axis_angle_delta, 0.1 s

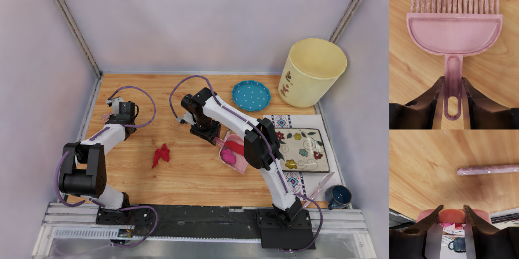R 289 -44 104, -2 -10 -100, 89 -46 3, 26. L 349 354 75, 54 46 -70, 53 -84 -14, 21. Camera -166 12 966, 51 3 -86, 2 -100 -2

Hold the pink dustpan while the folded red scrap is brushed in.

right position: 0.4 0.4 -0.3; rotation: -0.01 0.04 -1.00 27.1; gripper: 0.0
left position: -3.2 -1.1 4.7; rotation: 0.07 0.36 -0.93 25.5; gripper: 0.0
